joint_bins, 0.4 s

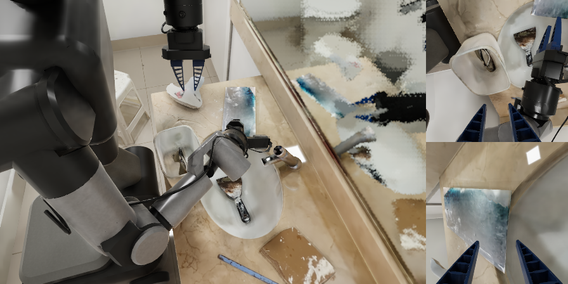R joints -17 -23 26 -98 134 -51 133, 396 10 42, 40 64 -66, -13 -67 -73, 46. L joints -84 67 -57 -131 106 73 -71, 244 38 278, -8 -33 -94, 97 -23 0, 27. Camera 179 -461 740, 15 54 -83, 97 -25 1

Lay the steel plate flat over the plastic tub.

120 138 132 149 129 137 121 117 128 128 128 128 128 128 128 69
